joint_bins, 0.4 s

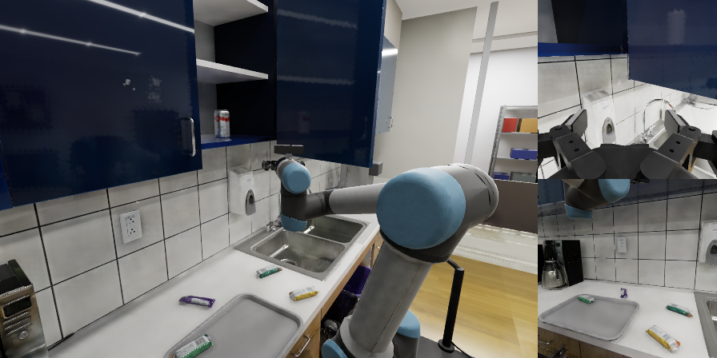R joints -203 -105 124 -197 -116 2, 454 -165 560, 66 -75 -2, -75 -66 -4, 85. Camera -75 666 727, 56 -80 -23, -82 -57 0

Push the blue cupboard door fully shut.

73 141 158 67 156 121 254
